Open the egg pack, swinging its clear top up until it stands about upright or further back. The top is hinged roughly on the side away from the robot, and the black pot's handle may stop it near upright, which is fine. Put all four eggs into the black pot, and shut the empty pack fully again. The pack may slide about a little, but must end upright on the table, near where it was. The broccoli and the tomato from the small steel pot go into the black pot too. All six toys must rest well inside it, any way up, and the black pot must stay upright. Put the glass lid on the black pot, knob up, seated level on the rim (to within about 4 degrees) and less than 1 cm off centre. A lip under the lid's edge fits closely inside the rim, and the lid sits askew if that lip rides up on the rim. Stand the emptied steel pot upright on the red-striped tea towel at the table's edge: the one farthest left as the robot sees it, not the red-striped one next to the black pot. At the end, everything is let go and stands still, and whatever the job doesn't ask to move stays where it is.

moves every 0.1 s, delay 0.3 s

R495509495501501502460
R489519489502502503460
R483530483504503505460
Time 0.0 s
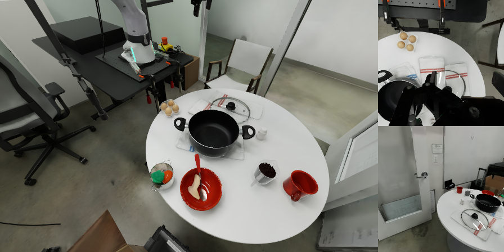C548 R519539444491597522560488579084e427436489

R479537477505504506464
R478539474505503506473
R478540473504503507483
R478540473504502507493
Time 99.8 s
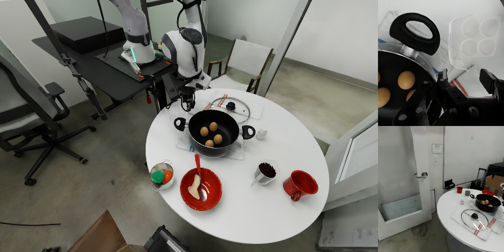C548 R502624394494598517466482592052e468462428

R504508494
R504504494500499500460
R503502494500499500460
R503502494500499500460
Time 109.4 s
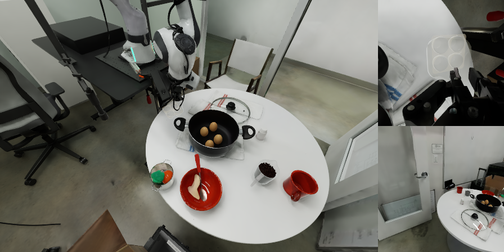C548 R485620408480590538458457580019e460459427

R498513501498498499500
R497516503
R498517504
R496518507
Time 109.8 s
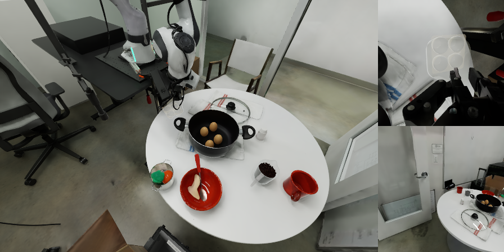C548 R485620408480591537458458580019e460459428

R495518510
R493519513
R493518515
R493519516
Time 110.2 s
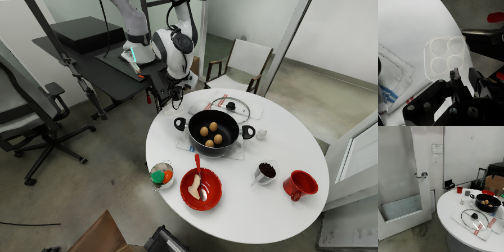C548 R484622410480591536457459580019e460459427

R493519515
R493520515
R493520514
R494522514
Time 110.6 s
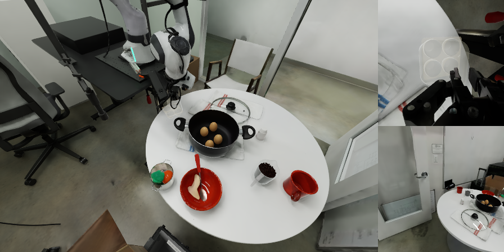C548 R481625415480591536456459580019e460460427

R494522513
R497519509
R498519507
R499519505
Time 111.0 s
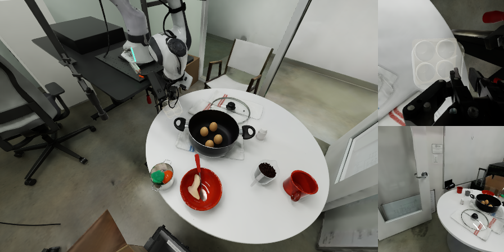C548 R478629420480591536456459580019e461462425

R499519505
R500516504
R501516503
R501516502
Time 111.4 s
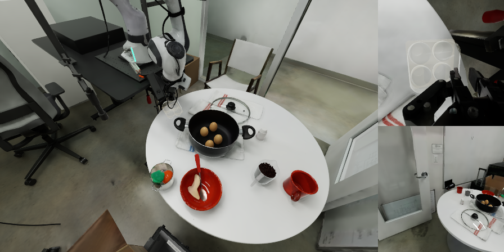C548 R477632422480591536456459580019e462464424

R501517502
R500518503
R501517502
R501514501
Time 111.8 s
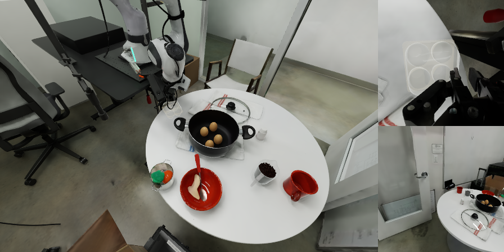C548 R476634424480591536456459580019e463466423

R502512500
R503510499
R503510498
R503510498
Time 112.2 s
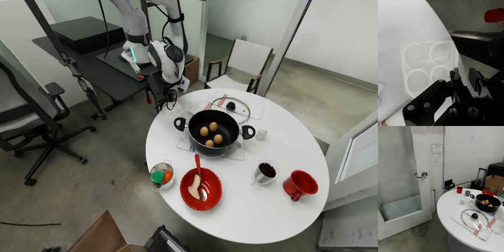C548 R475636425480591536456459580019e464467422

R503509498
R502507498
R502505498
R502503498
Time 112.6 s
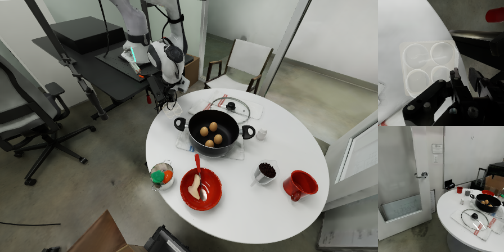C548 R476637425480591536456459580019e464468421

R502503498
R502490498
R502477498
R502463498499501499500
R501450499498501499500
R499445499498502499500
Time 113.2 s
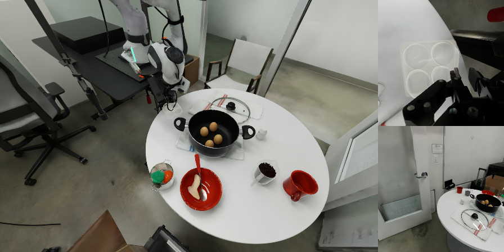C548 R476637425480591535456460580018e464468421

R496444497498502499500
R494451488497503499537
R493459480497503498537
R493470471498502498535
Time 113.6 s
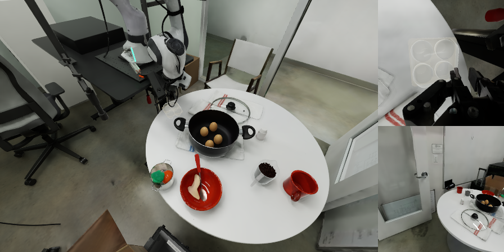C548 R478629422482593532456463582018e462462426

R494479465499502498525
R496485462499501498516
R497489457499500497507
R497491455500500498500
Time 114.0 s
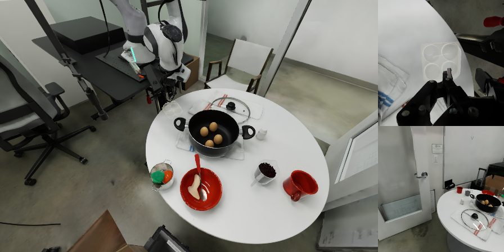C548 R477621414484595527458468585044e457455432

R496494456500500498500
R497497455500500498500
R497499454500499497500
R498500456
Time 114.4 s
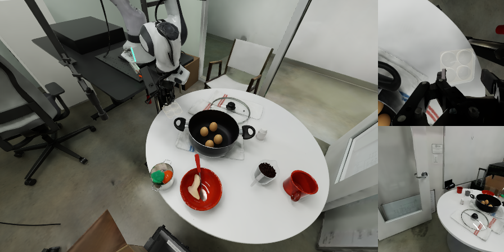C548 R477618400486596523459473587056e455455431

R498501455501499498500
R498501453500500498500
R498501454
R498500454500499497500
